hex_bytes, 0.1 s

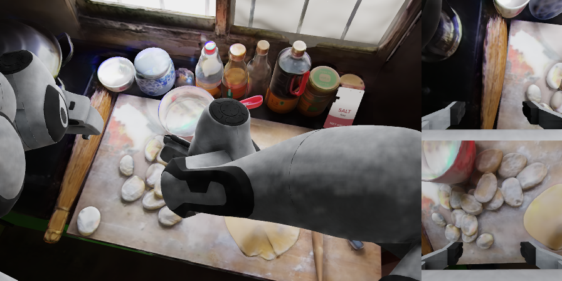R -31 759 277, -22 97 -8, 89 16 -43, 78. L -363 756 398, -3 100 0, 100 3 -5, 78. Camera 889, 0 89 45, 100 0 0

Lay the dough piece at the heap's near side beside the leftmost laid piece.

7E175A89F7FB8007F40008028047FB7FC8037F6000
